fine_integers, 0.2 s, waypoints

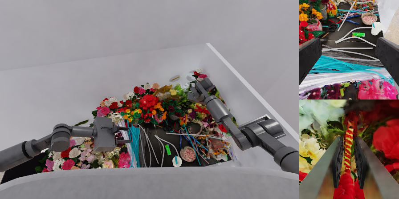R 683 -390 171, 35 -50 -79, -53 -80 28, 13. L 414 133 255, 21 -77 -61, -97 -26 0, 68. Base. Camera 63 3 970, 64 1 -77, -1 -100 -2
68287,-38992,17127,25453,-6403,6805,1273,41391,13310,25467,19186,-14702,9531,6823,0,0,0

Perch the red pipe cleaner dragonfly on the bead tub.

68102,-38933,17615,25465,-6293,6657,569,41426,13350,25489,19170,-14826,9587,6768,-1,-12,2
